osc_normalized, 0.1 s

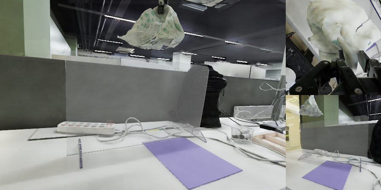R 506 76 546, 1 3 -100, 82 -58 0, 32. Camera 53 317 310, 92 -39 -10, -38 -92 6

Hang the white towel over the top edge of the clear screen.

[-0.002, 0.002, 0.000, 0.000, 0.000, 0.000, 1.00]
